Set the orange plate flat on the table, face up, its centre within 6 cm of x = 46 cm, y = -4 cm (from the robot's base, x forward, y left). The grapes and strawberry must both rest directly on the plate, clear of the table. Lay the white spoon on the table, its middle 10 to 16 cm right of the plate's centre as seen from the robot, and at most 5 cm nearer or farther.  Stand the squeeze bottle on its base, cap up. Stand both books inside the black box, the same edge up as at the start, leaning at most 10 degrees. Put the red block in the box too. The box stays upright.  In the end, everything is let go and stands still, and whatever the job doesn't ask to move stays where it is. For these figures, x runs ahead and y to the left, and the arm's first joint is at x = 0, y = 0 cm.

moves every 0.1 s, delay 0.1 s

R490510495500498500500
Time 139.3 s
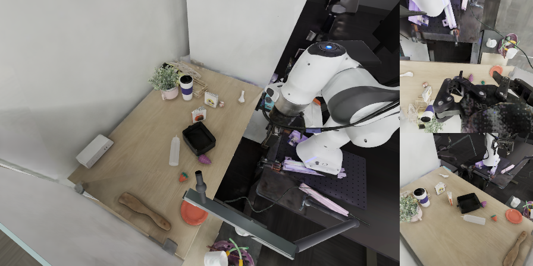C558 R563640330494599491461490408088e684549334

R480520490499496500500
R463536481499493500490
R449549473498490499490
R439558466496488498487
R433562462495488498495
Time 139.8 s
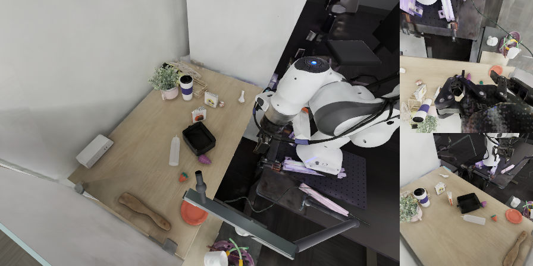C558 R554652326493599492468490406076e669544336

R428563461494487497489
R426564461495487497494
R425564463496487498487
R424564464496487499493
R424565464495488499488
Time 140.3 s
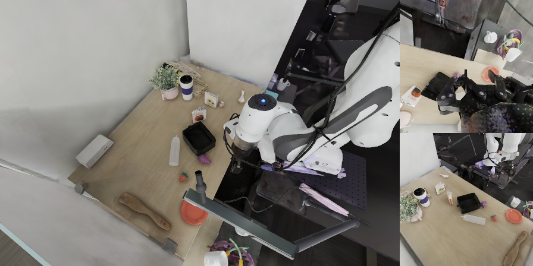C558 R534672314496599488481487403062e634542340

R424564464495488499494
R423564463496489499488
R423565463496488499494
R428561466497489500490
R432557470497490500495
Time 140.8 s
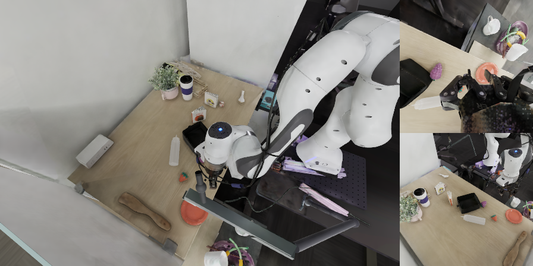C558 R509696301500598483497483402046e598559344

R443546477498492501493
R452536482499493501500
R466521490500495501500
R477510495501496500500
R486502499502497500500
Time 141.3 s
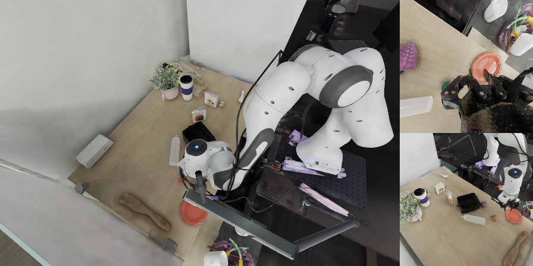C558 R496710294500598479503479402040e583574343

R491498501502497500500
R494497502502497500500
R495498503502497499500
R496499503
R497500502
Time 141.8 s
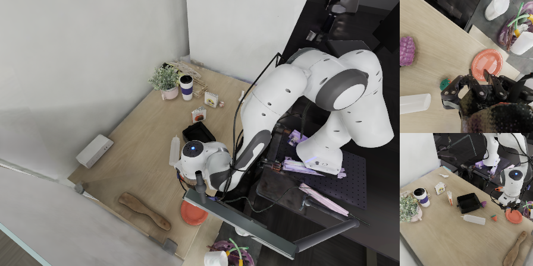C558 R494709294501598480505480402040e582576343

hold
hold
hold
hold
hold
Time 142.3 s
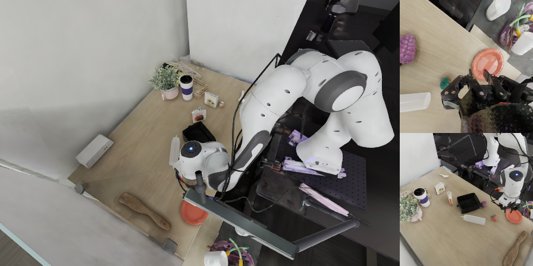C558 R493710294502598481506481402040e581577342

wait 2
R500509500
R499518499
R499526498
R498531495
R498528495
R498523495
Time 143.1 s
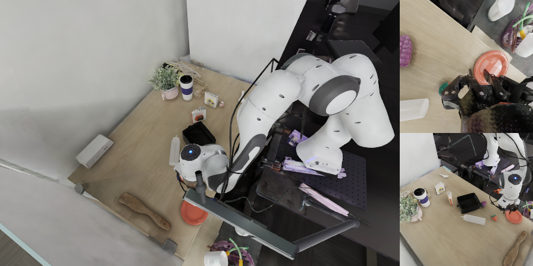C558 R495717294504598482506481402040e579580342

R497514496499501503500
R496506497499501503500
R495502498500501503500
R496502498500501503500
R496502498500501503500
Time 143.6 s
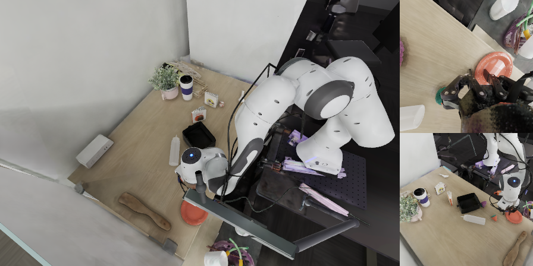C558 R495720293504598482506481402040e578582341

R496502498499501503500
R498502499
hold
R502502500
R502502500
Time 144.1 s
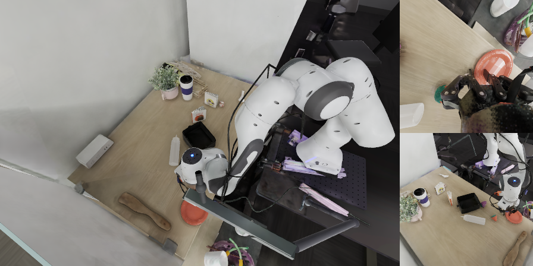C558 R493720293501598481506481402040e577583341

R503502501
R503502501
R503502501
R503502501
R503502501500501499460
R503502501500501499460
R504502500500501499464
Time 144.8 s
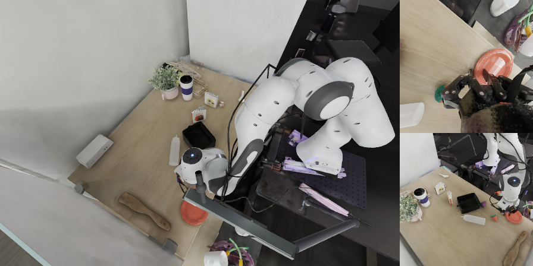C558 R493720293501598481506481402026e577583341

R504502499500501499474
R504502500500501499482
R504502500500501499483
R504502500500500499483
R504502500
R504502500
R504502500
R504502500
R504502500
R504502500
R504502500
R504502500
R504502500
R504502500
R504502500
R504502500
R504502500
R504502500
R504502500
R504502500
R504502500
R504493499493500499490
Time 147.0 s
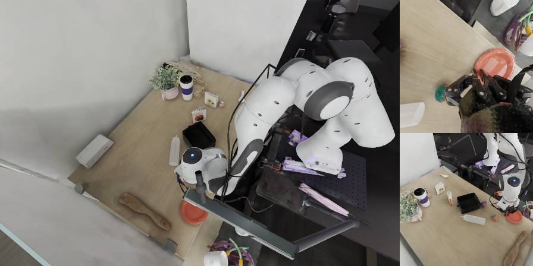C558 R493720293501598481506481402017e578582343

R504484498486500498490
R505461499479500498490
R504439502476499498485
R512434525482499499486
R524434547490498499488
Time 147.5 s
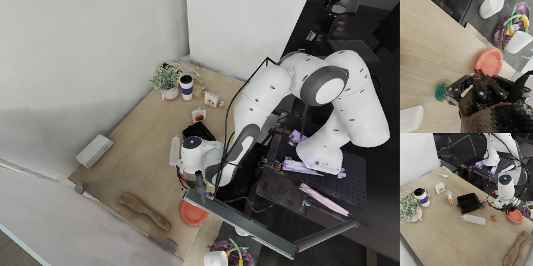C558 R493713293501593464503464407011e579580352

R537446565496497499489
R546456573499497499489
R550464577499497499490
R551469578500497499490
R550472578500497499490
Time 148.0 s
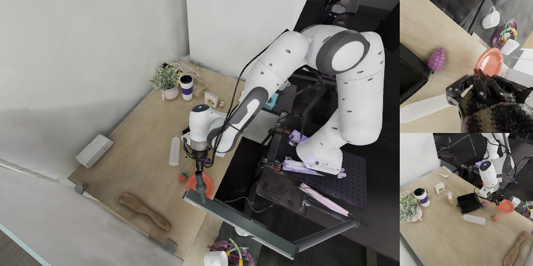C558 R503699322500591458503458409011e593567368

R549474577500497499490
R547476575499497499490
R546477574499497499490
R544478573499497500490
R543480574
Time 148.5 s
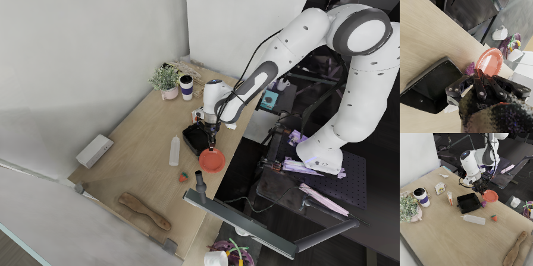C558 R518696353501591459503458409011e606559376

R542484574
R541487574
R540492574
R538495573498498500490
R537501573498497500490
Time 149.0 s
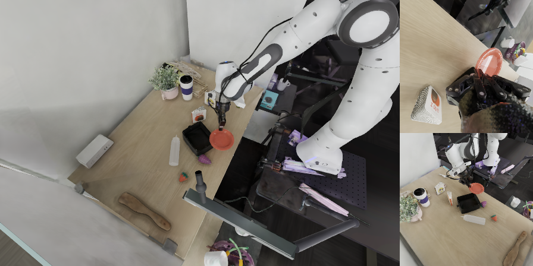C558 R531696381501591459503459409011e614556381

R535506574499497500490
R529512575498496500490
R524518575497496500490
R520522569497496500490
R517525564497497501490
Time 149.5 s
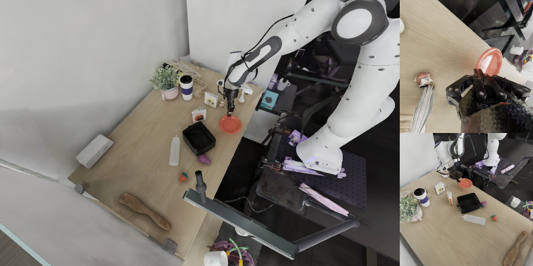C558 R546703410502592460502460408011e618560389

R508529542497497501490
R500531523496497501490
R495525508497496501490
R493518502498497501490
R492508503499497501490
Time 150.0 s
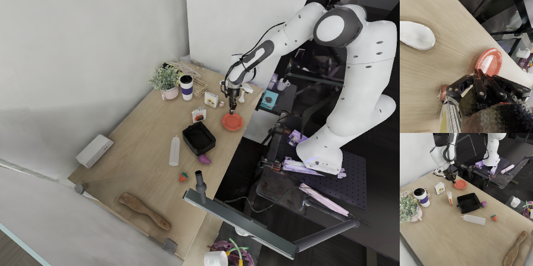C558 R552717421503590457502457410011e616569400

R492499505500497502490
R492495507501497502490
R492494507501497502490
R493494507501497501490
R493494507
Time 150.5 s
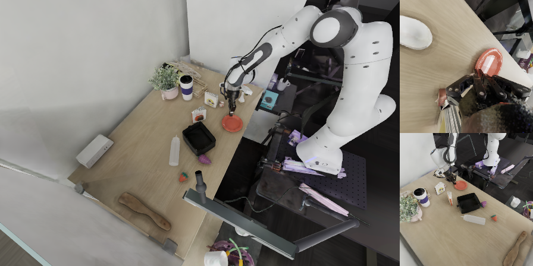C558 R551718421503590457503457410011e616571401

R494495506
R497496503
R500498501
R502499499
R503499498
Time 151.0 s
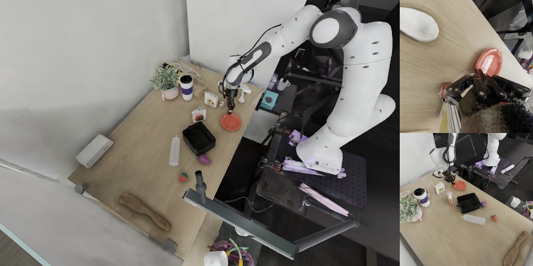C558 R549717423502591459505459409011e615571401

R502499498
hold
hold
hold
hold
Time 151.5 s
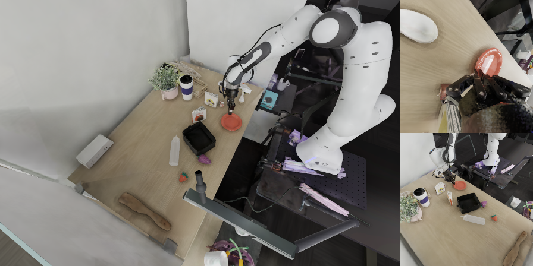C558 R550717423503591458505458410011e615571401

R499500500500501500520
R499499500500501501520
R499499500500501500519
R500499500500501500510
hold
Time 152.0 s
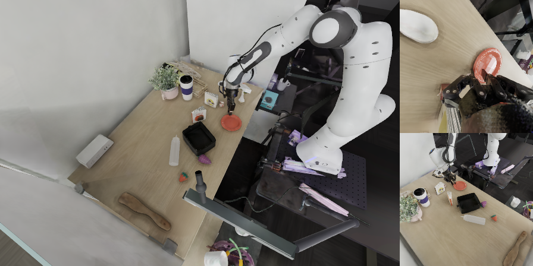C558 R550717423503591458505458409031e615571401

hold
hold
R499492503501508499500
R499485507502516497500
R502476515505528495500
R505469521507538493500
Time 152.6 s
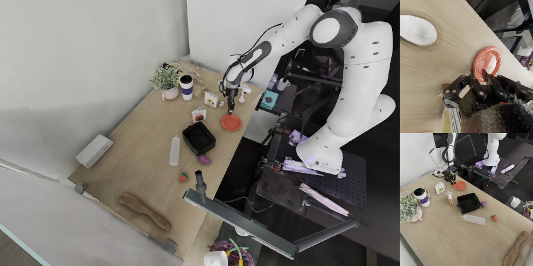C558 R549715424501591458497458409031e615570400

R512470526509544491500
R518473527510546490500
R524480528510547489504
R527485528510547490500
R529490530510548490506
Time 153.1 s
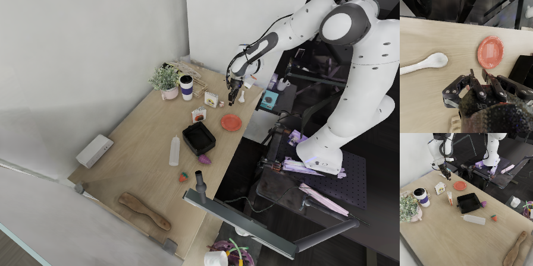C558 R554706438492595469441471425034e618563394

R531493531510548490500
R533496532510548490500
R533497533510548490500
R534499534510548490505
R534500535510548490505
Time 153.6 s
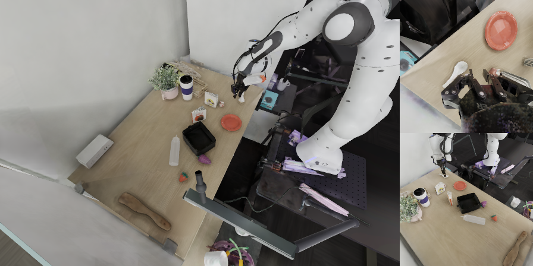C558 R564705451491598484408486464038e619560391

R533501533510545491506
R532502532509542491500
R526504525508533492500
R521506519506525494500
R512506511505515496500
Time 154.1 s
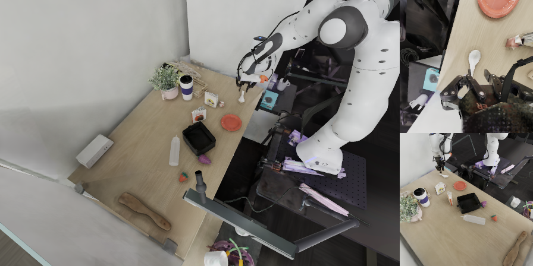C558 R576704465498600497402499518044e616560389

R506506507503508497500
R503505504503504498500
R502505503502502499500
R502504504502502499500
R502504504
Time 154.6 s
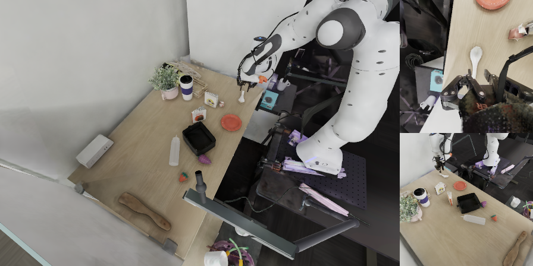C558 R577705466499600498403500525044e615560388

R502504503
R501503501
R500502500
hold
hold
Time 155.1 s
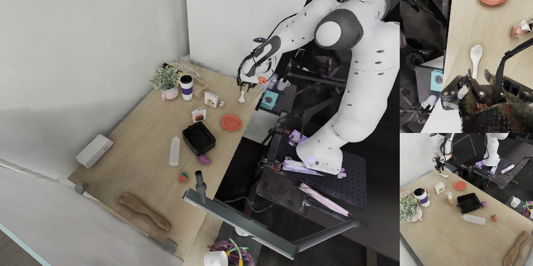C558 R577706466500600499403500526044e614562389

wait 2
R499512501
R497525501
R497536501
R496542501
R495537499
R495529498
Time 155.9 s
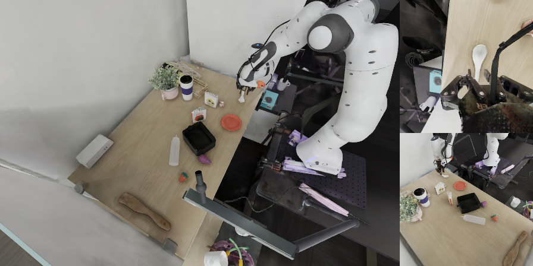C558 R578716466502600500403502525045e611566392

R495517499
R495507500499501503500
R495502501499501503500
R495500501499501503500
R495500501499501503500
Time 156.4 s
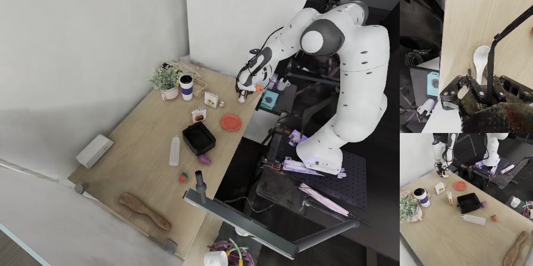C558 R578720466503600501403502525045e609569394

R496500500499501503500
R497500500
hold
hold
hold
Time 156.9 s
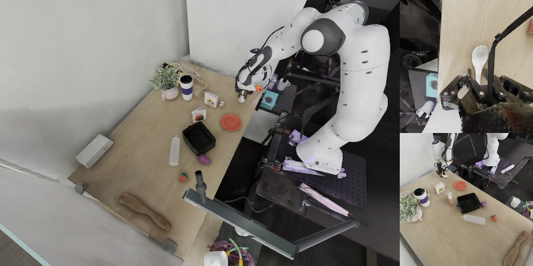C558 R577720466500600500404500526045e609569395

hold
hold
hold
hold
hold
R500500500500500500460
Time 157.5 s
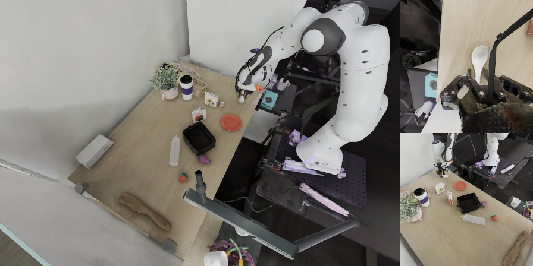C558 R577720466500600500403500526045e609569395

R500500500500500500460
R500500500500500500460
R500500500500500500469
R500500500500500500478
R500500500500500500479
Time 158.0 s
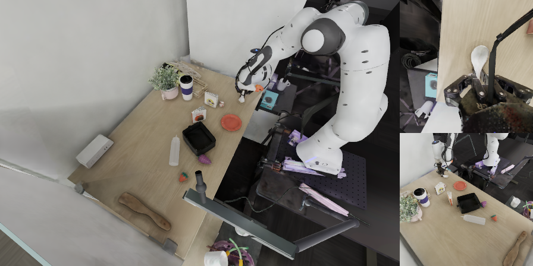C558 R577720466500600500403500526021e610569395

R500486499500493500479
R500473499500485500490
R495462488500472500490
R492454474499463499490
R487464450498457498490
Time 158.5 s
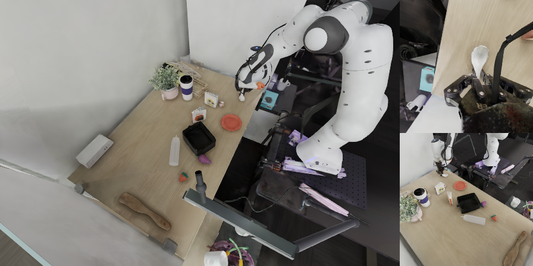C558 R575716467499600502400499509021e611567393

R484477432498454498490
R481493424498455498490
R480504424499456498490
R489518447501469498490
R498528468501481498490
